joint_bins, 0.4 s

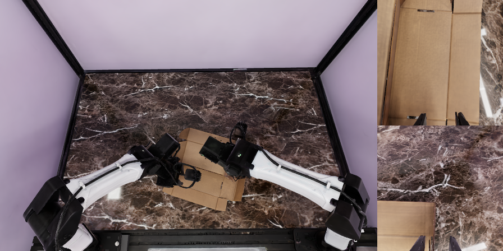R joints 62 116 97 -65 34 73, 298 -103 134, 51 -21 -83, -31 -95 5, 25. L joints -44 102 64 -36 25 55, 212 91 71, -13 -48 -87, -97 22 2, 26. Camera 40 58 908, 42 0 -91, -1 -100 -1

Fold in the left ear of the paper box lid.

128 130 130 126 128 129 71 128 128 128 128 128 128 72
